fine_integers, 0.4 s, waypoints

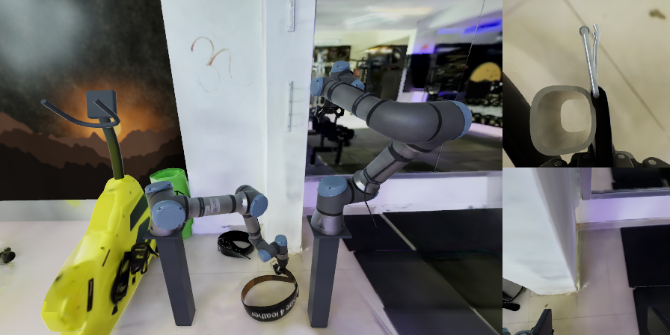R 372 -454 1079, 48 -2 -88, -3 -100 1, 87. L 265 -214 97, 17 -8 -98, 79 -59 18, 10. Camera -843 -76 1275, 93 5 -35, 4 -100 -4
37219,-45373,107910,30279,-481,7730,8706,26453,-21431,9664,26700,13407,1772,1019

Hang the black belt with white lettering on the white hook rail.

37220,-45373,107913,30279,-481,7731,8707,21961,-19312,20218,24197,11293,4313,12
